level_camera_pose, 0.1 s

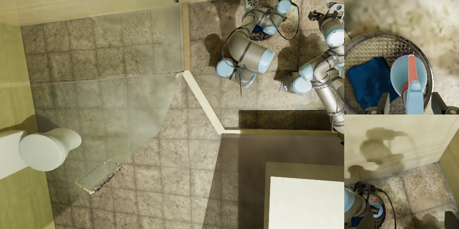R 413 1384 272, 9 87 49, 98 2 -20, 88. L 239 1827 344, 0 100 0, 89 0 -45, 56. Camera 2000, -27 94 -21, 96 27 0
R603846318509587549598502480088 L560957336500600500589500455056

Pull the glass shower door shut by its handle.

L560956336500600500589500455056
